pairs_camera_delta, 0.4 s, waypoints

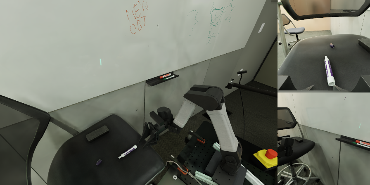R 21 281 718, -84 42 -35, -52 -44 73, 39. Camera 646, 0 -82 -57

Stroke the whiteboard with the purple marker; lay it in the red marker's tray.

position x=-30 y=+14 z=+18 rotation rx=-0.2 ry=-6.0 rz=-0.5 grip=+1
